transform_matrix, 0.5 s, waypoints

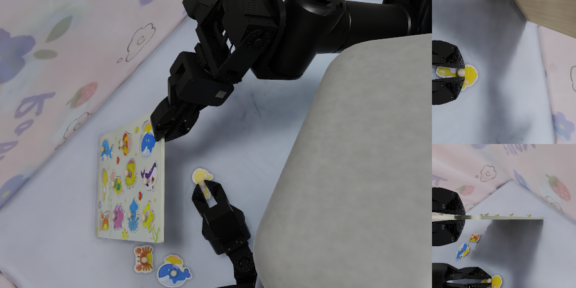R 326 24 243, 9 69 -72, -60 -54 -59, 6. L 234 33 17, 73 -28 -63, -36 -93 0, 12. Camera 168 65 883, 12 -14 -98, -76 -65 0
right matrix: 0.796 -0.599 0.087 0.326 -0.483 -0.540 0.689 0.024 -0.366 -0.591 -0.719 0.243; gripper: 0.006
left matrix: 0.583 -0.363 0.727 0.234 -0.226 -0.932 -0.285 0.033 0.780 0.002 -0.625 0.017; gripper: 0.012

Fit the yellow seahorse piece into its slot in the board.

right matrix: 0.795 -0.600 0.087 0.326 -0.483 -0.540 0.689 0.024 -0.366 -0.590 -0.720 0.243; gripper: 0.000
left matrix: 0.587 -0.334 0.738 0.209 -0.211 -0.943 -0.259 0.074 0.782 -0.003 -0.623 0.045; gripper: 0.000
